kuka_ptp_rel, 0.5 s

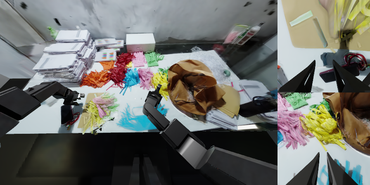R joints -8 0 42 -82 -9 -71 36, 517 -116 79, 66 -38 -65, -49 -87 1, 20. L joints 36 -54 -56 51 -17 -62 4, 465 525 44, 0 -4 -100, -99 -13 0, 50. Torso joints 23. Base. Camera 218 27 641, 49 0 -87, 0 -100 0

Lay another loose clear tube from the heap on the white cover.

R: PTP_REL {A1 0.45, A2 1.62, A3 -16.78, A4 -0.06, A5 -0.65, A6 -3.80, A7 -3.18}
R: GRIP(20.3)
L: GRIP(49.9)
